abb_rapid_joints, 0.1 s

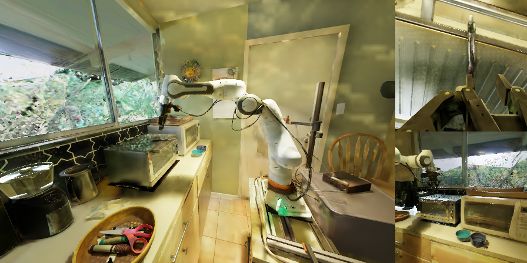R joints 4 21 2 -66 1 106 -17, 737 81 582, 30 6 -95, -37 93 -6, 34. Camera 197 759 733, 36 -91 -22, -93 -36 -3
MoveAbsJ [4.2,20.8,1.8,-66.3,1.1,106.0,-17.4], vmax, fine, tool0;
g_MoveTo 34.0;

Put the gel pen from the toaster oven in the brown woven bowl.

MoveAbsJ [0.8,27.8,2.6,-54.7,4.7,99.7,-23.4], vmax, fine, tool0;
g_MoveTo 34.3;
